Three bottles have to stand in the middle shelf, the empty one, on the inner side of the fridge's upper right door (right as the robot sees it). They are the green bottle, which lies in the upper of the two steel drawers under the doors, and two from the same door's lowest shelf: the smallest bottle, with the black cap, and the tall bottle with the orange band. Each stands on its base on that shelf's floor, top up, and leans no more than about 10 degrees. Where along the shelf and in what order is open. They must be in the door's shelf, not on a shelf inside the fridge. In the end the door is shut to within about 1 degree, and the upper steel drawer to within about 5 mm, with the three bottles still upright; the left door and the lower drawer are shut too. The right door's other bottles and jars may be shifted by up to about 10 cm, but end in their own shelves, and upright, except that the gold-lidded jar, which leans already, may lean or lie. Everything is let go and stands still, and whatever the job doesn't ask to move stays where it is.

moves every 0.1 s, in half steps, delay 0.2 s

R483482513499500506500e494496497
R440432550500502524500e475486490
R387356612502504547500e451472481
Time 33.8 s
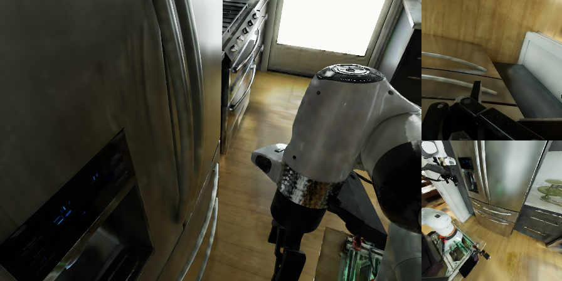C542 R528627310484597480486478404088e654582307

R348276693510508571500e419458474
R382316662509506554500e427462479
R389284712520510558500e409456484
R423352647515506539500e430466494
R432306703528512550500e417462498
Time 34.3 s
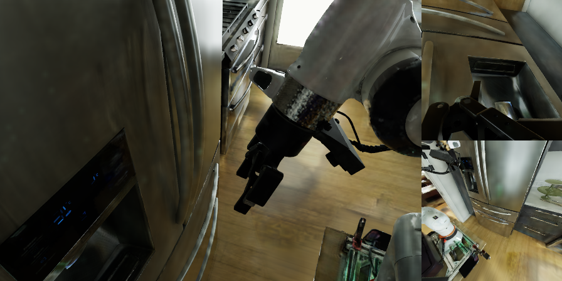C542 R510600333454587485488477403088e649579304

R456360649522508534500e437472501
R473322696533514542500e428472506
R492314704537516541500e429472510
R499356656529512532500e443478510
R503394618523510520500e453482512
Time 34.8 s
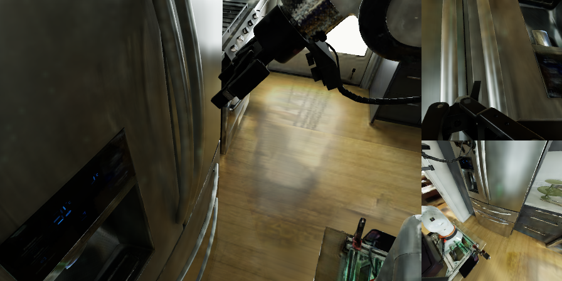C542 R502569366430572503484489402088e638574303

R495442564514504511500e468488511
R490466535509500506500
R491480519506498503500
R491486515
R494488513
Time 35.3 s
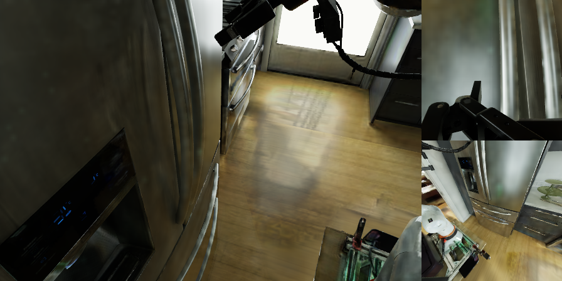C542 R503554383424563515479498402088e632572304

R496490511
R496492510
R497494508
R497498504
hold
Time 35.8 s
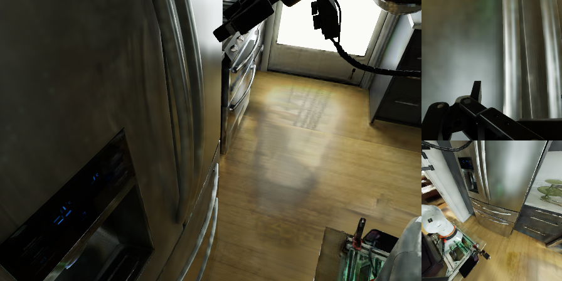C542 R503552384423562515480499402088e631572305

hold
hold
hold
R477518504500500500472
R456538508500500500472
R447546511500500500474
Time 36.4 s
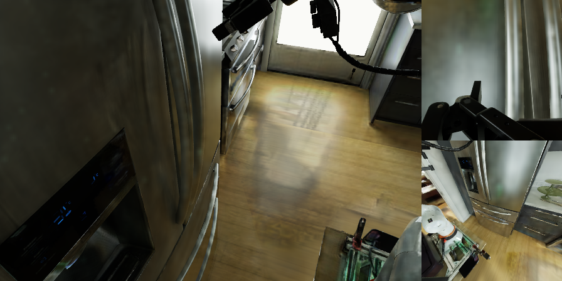C542 R502552385423562515480500402087e630571305

R435558513500500500483
R431564512500500500493
R450548505
R472532497500500500460
R491514492500500500460
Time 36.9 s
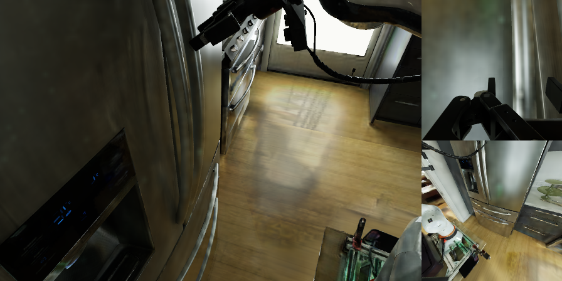C542 R492560388423561516480500402060e626570308

R502504488500498500460
R504504487500498500460
R505504493500500500461
R508506501500502500470
R508506503500502500472
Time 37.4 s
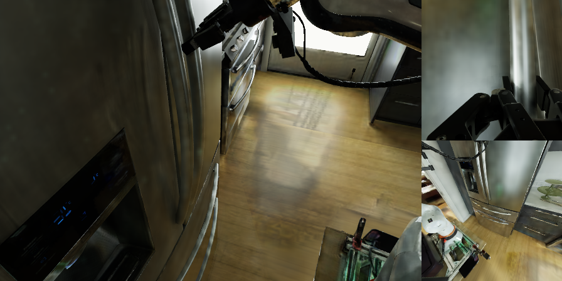C542 R488562387423562515480500402029e624569308

R508506503500502500472
R508506503500502500472
R508506503
R508506503
R508506503
R508506503
R524506502
R538506501
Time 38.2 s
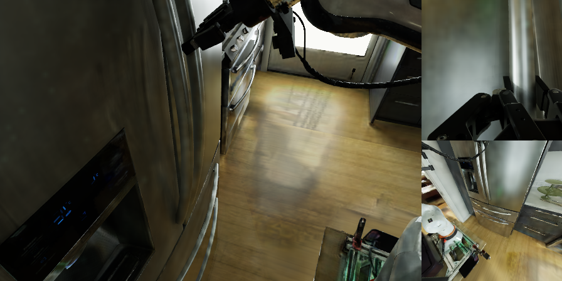C542 R488562387422561515480500402028e625570308

R567508502
R591508504
R605508504
R618508509
R622508513
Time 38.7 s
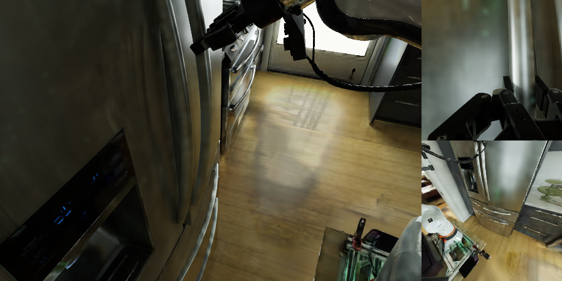C542 R495562387422560516480499402028e629571306

R621508517
R618508523
R615508526
R613508528499502494490
R612508534499504494490
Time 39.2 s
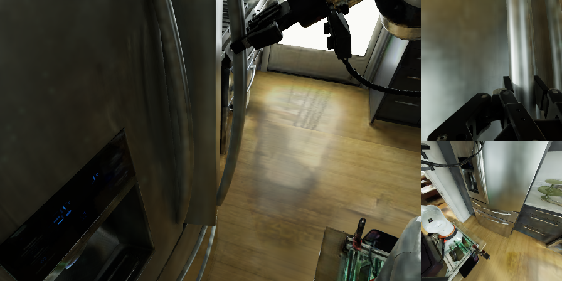C542 R513562388421560515481499402028e640575301

R613508540499504494490
R610506542501506494490
R611506548501506492490
R610506554501508492490
R608506556499508492490
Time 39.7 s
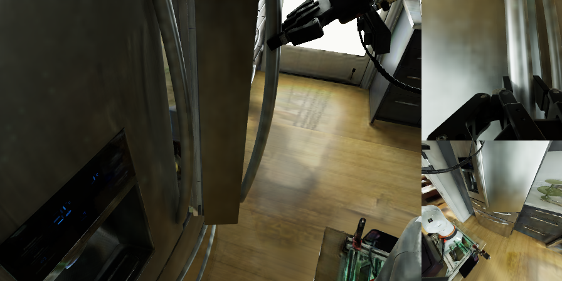C542 R531562393420559513483499401029e647579299

R605506561499506492490
R602506565498506489490
R600506566498506489490
R595506572498506489490
R592506575498506489490
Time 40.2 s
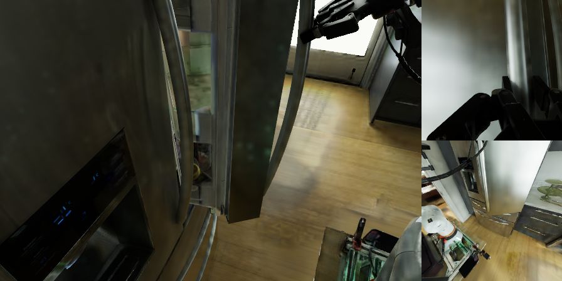C542 R548562400419558514483500401030e651582299

R588506576496506489490
R583506582496506487490
R579506583496504487490
R573506582496504487490
R566506585496502487490
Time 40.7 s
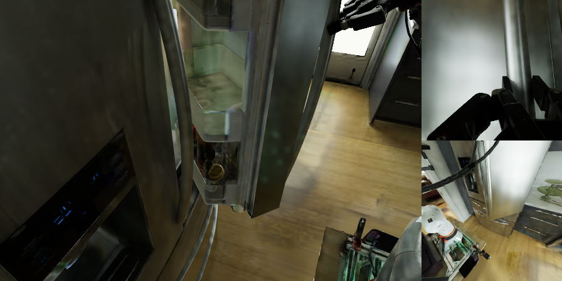C542 R564562412419557516481500402029e652582301

R564506588496502487490
R546506571495502485490
R524506547495502485524
R504506525495502485525
R511488498493504483524
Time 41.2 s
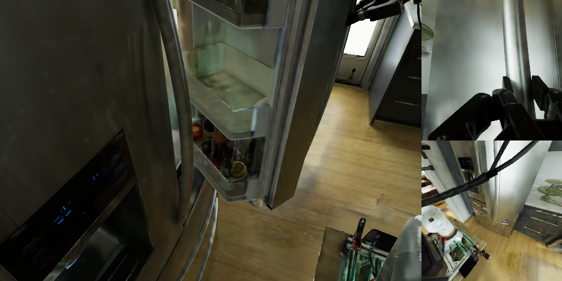C542 R576562424419556516481501402028e651580308

R525466476493504483519
R530450444490510476510
R526446419487514469500
R503458403486518465500
R484470398484522463500
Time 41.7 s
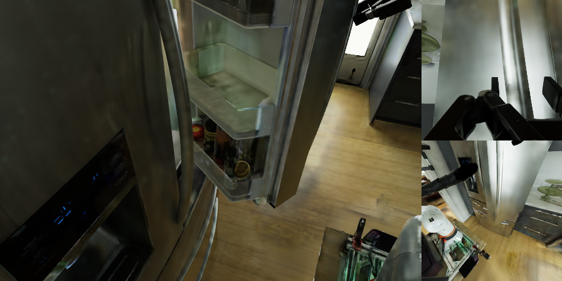C542 R581561423424562517477499403053e649578309

R465488400486524463493
R455498407486524465493
R446508413487524467479
R441518419489524470485
R438522424493524472487
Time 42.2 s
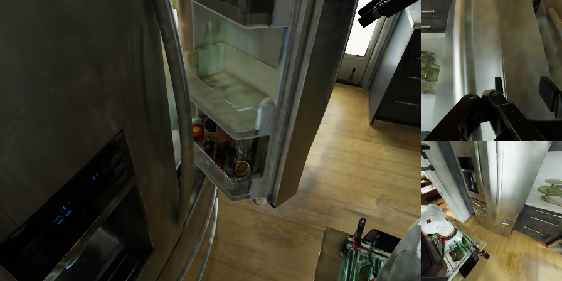C542 R576557407439577521465497407045e643577302

R435528432494522475482
R432532435498522477486
R433534442500522480488
R429536451503524482490
R426536459507524483493
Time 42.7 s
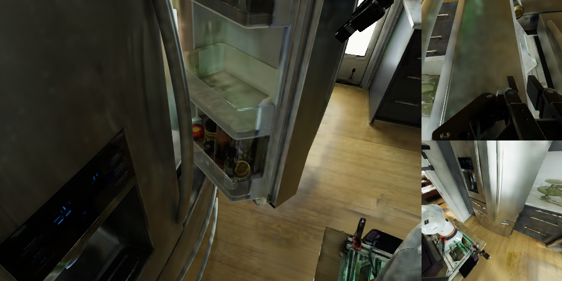C542 R563562396454586524453500412018e638576296

R425538464509524485494
R424542468509524485493
R426546473508526487493
R427546475508526487494
R429548479510526490500
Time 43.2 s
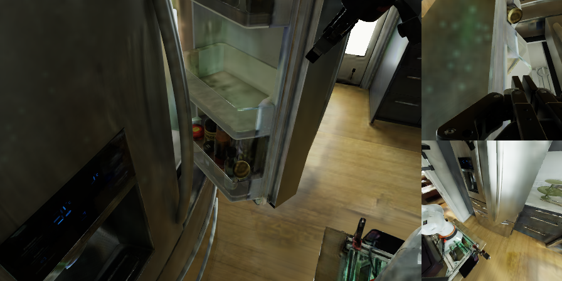C542 R548569389466589532443507418005e634577290

R427552485512526490500
R431552490512524490500
R430556494512524492498
R429558500514524492498
R430558504513524494498
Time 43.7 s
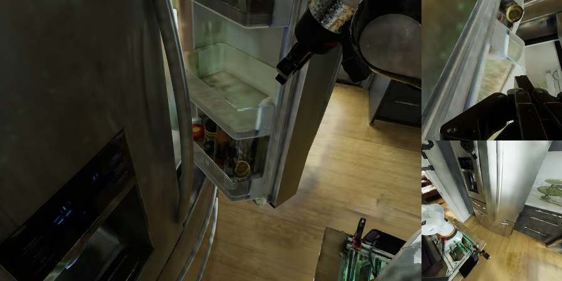C542 R535580385476588540433515428002e629577287

R432560508515524495498
R431560510515522497498
R433558513516522499498
R432560514516520499498
R436558517516520499498
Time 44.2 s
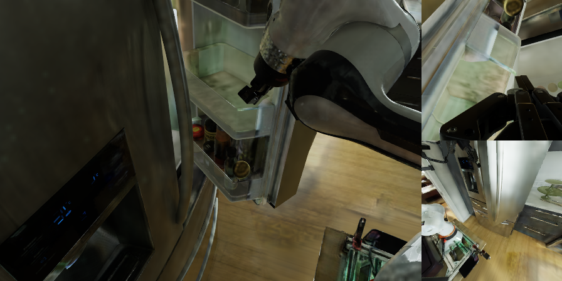C542 R522592386484585550425522438002e623576285

R440554518516518501498
R451540514514514500498
R463532516512512500498
R473524517510512500498
R478520519510510502498
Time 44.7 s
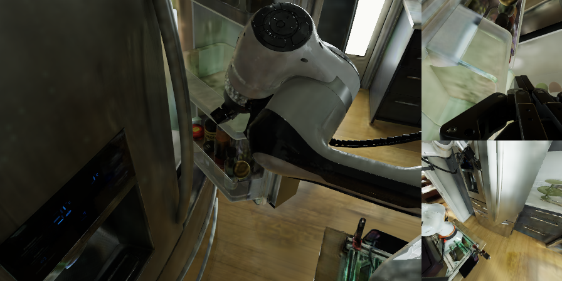C542 R512604389489581558419527448002e616575284

R481518517510510502498
R481514515508508501498
R482510511508508501498
R482508509506506501498
R482508509506506501498
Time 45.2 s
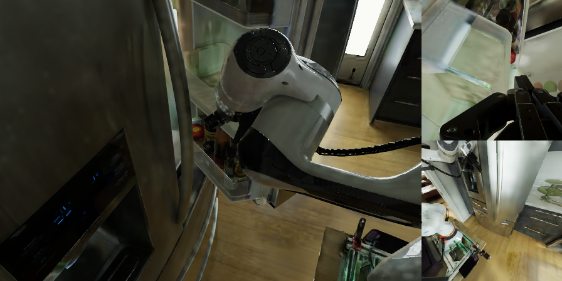C542 R510609392492578562417529453002e613575284

R482508509506506501498
R483506507506506501498
R485502503504504501498
R486496500
R488494500
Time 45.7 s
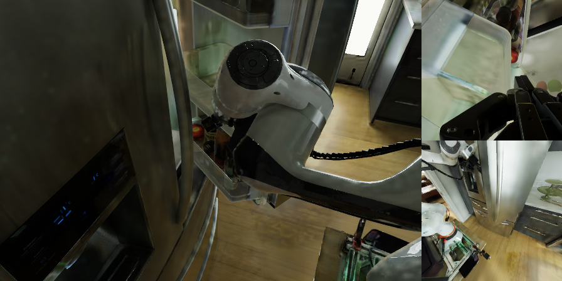C542 R509612394493577564416529455002e612575285

R488492500
R488492500
R488492498
R490492498
R494492501
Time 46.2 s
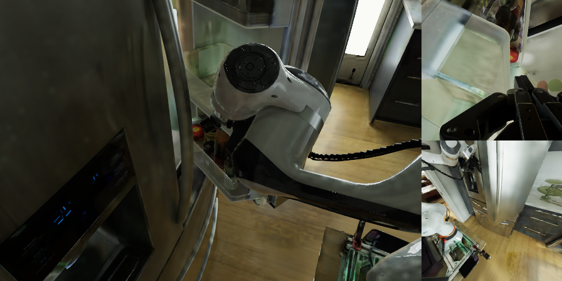C542 R508612394493576565415530456002e611575284

R498494502
hold
hold
hold
R502502498
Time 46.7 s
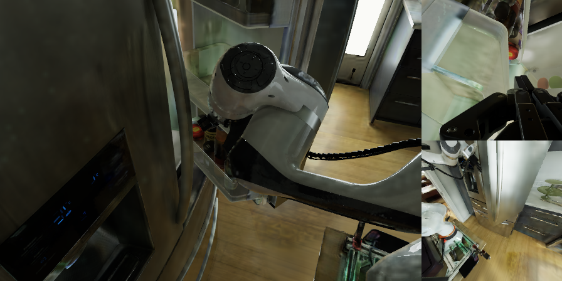C542 R507611394493575565415530456002e610575284

R503502496
R503500496
R505500497
R505500497
R503500496
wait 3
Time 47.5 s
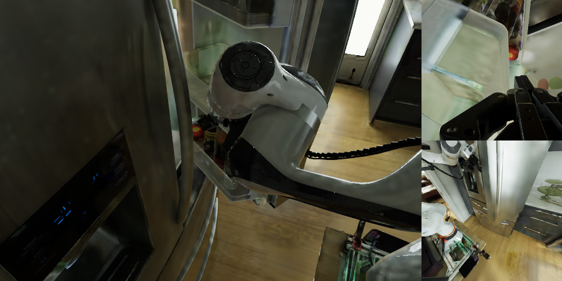C542 R507611394493576565415530457002e610575285

R511500504
R522500512
R533500518502500498498
R543502524
R549504521502500498498
R554504518502502500498
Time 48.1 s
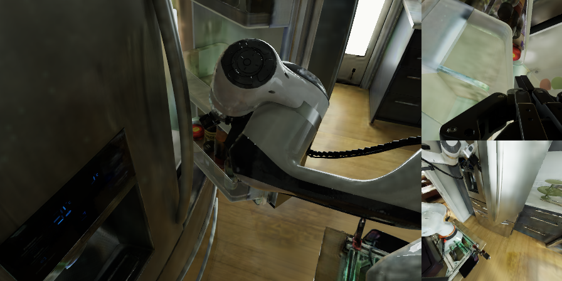C542 R508611396494576565415530457002e610575285

R572504517502506502498
R595504523504510503498
R609504527503512505498
R620504533503514507498
R623504538503514507498
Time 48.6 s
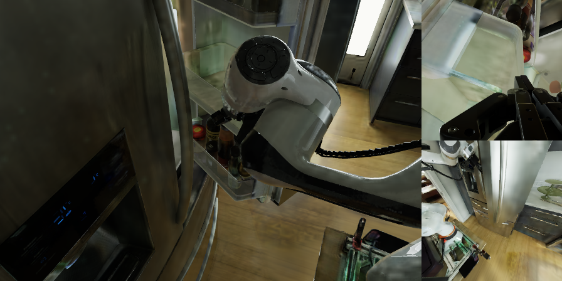C542 R516611398496576565413530461002e613576283

R623504542505514509498
R616504545505512509498
R611504548506512509498
R605506551508510510498
R601506558508510510498
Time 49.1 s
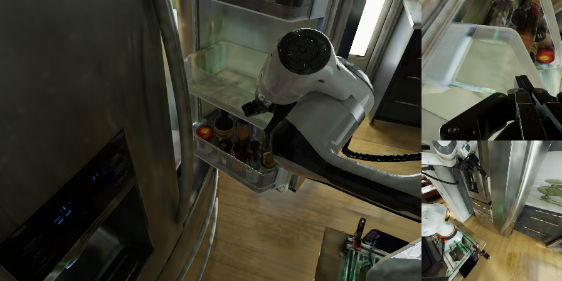C542 R535611405501576565408526471002e617579277

R599506562508508510498
R598506566510508510498
R597506572510508510498
R594506576510508510498
R592506577510506510498
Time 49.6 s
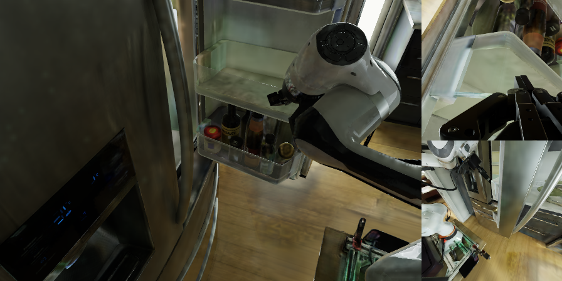C542 R551610414502574567404521479002e619581274

R587506580510506510498
R581506583512504510498
R574508586512504510498
R569508591512504510498
R567508595512502510498
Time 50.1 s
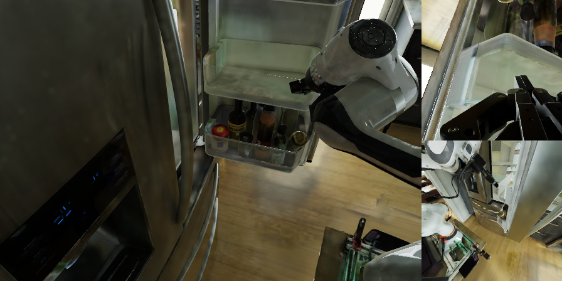C542 R565610426501572570402515487002e617581275

R562508596510502510498
R548510571508500510498
R534510547509500508498
R510520502507496505514
R490528464505496505507
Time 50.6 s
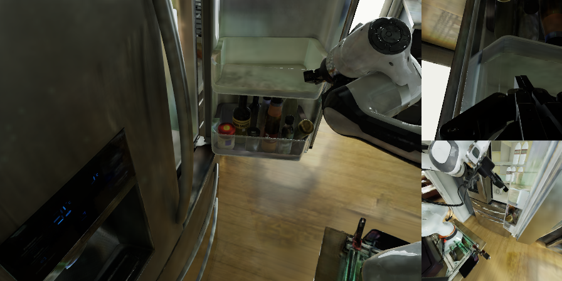C542 R576611439499568573401509491002e615577281

R480548442505494505513
R470562430505494509500
R463576431504494511520
R460584436504494513516
R461588444502494513512
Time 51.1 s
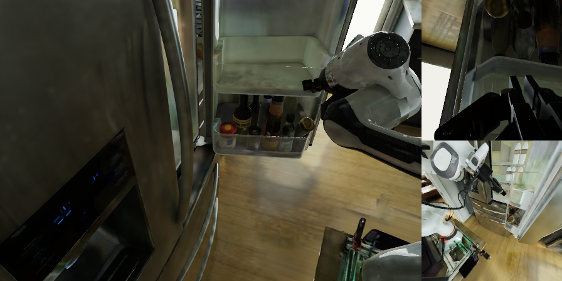C542 R575618435498569573401508490015e616579278

R463586455502496514514
R468576464502496513507
R472564473504496513506
R479544480504496511500
R484536485504498511508
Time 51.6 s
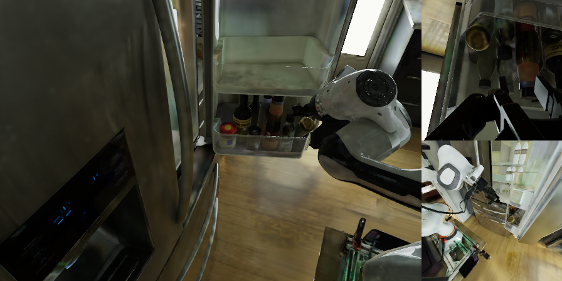C542 R569632427495569572401505488037e617582274

R488532490504498511508
R487530492504498511506
R489530494503498509500
R489528496503498509500
R488526498503498509500
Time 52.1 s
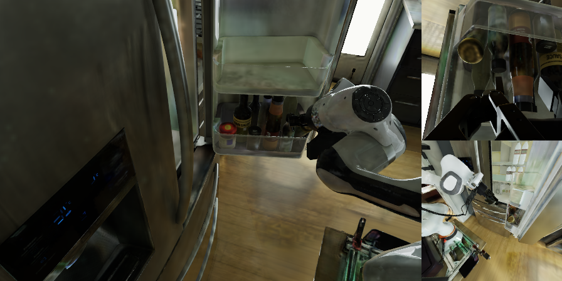C542 R567639426493569572401503487044e616582274

R490526500503500509500
R490526500503500509500
R492520501503500509500
R496514501505500507500
R498508502505500507500
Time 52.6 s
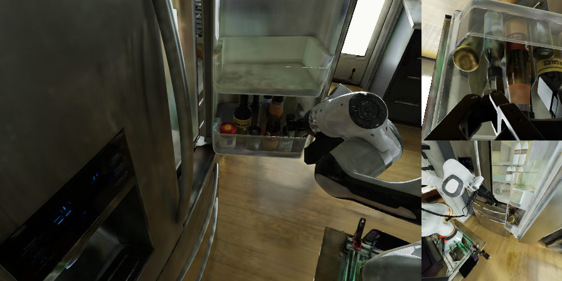C542 R566643425492570571401502486044e616581275

R500506500505500507500
R500506500505500507500
R500506500503500507500
R502506500
hold
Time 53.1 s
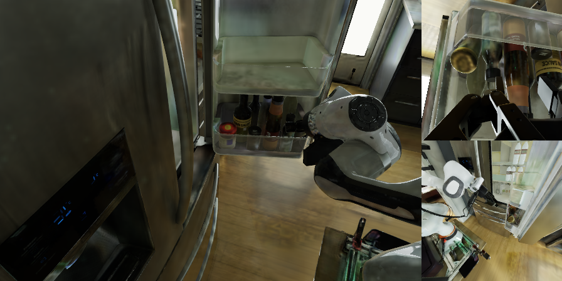C542 R565643425491569572401501486044e615580275

hold
hold
hold
hold
R505508527503494496500
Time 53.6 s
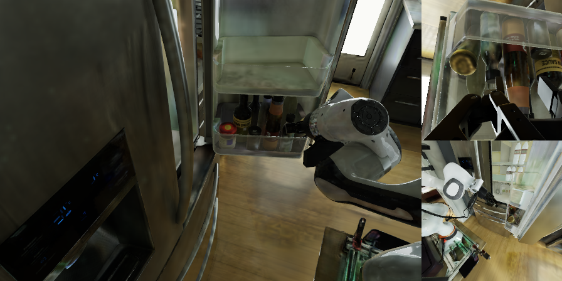C542 R565644425490568572401499487044e615580276

R511518555505490495500
R514526570505488495500
R516538584503488494500
R512544593503486494500
R507542597503486494500
R502544602501486494500
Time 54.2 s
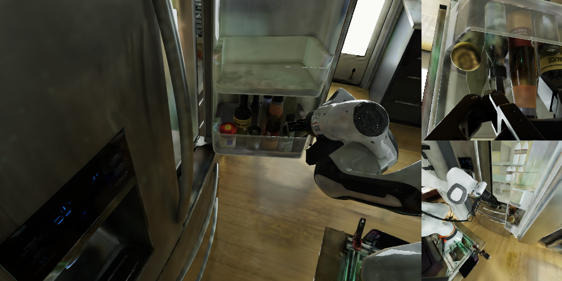C542 R568647433487565575402501482044e610576284

R498548605501488496500
R494548601501488496500
R490546590501490496500
R484544578500492498500
R483534560498494498500
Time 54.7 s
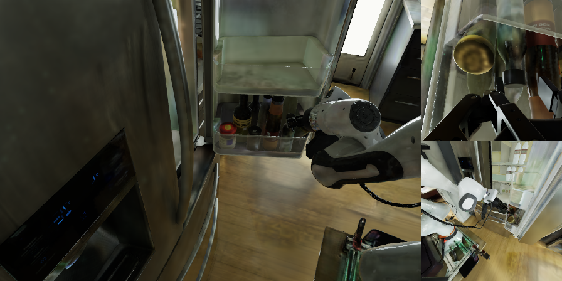C542 R570654448484563576403504476044e604569305

R483524548
R486514532
R490508521
R491502515500498500494
R492500511500498500494
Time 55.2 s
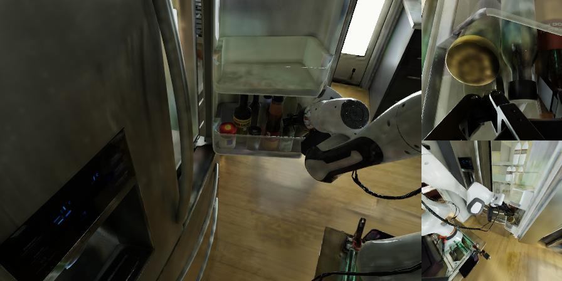C542 R569660456483564575404505474044e601568318

R494500509500498500495
R494500509
R497502506
R497502504
hold
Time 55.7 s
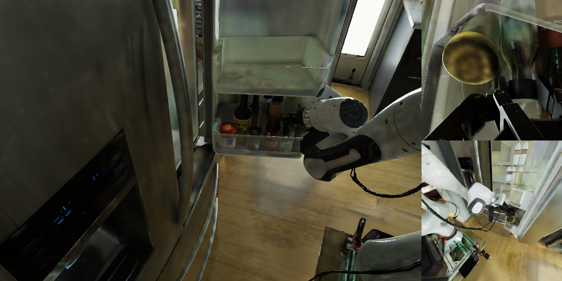C542 R568660457482563575404505473038e600568320

hold
hold
hold
R500500498500500498462
R500500498500500498462
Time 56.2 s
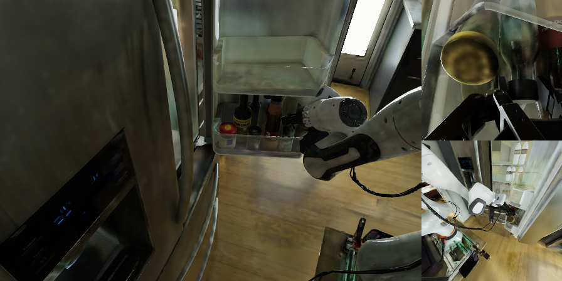C542 R568660458482564575404504473038e601568321

R500500498500500500464
R502500498500500500470
R502498498500500500470
R502498498500500500470
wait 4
R500490490504500499490
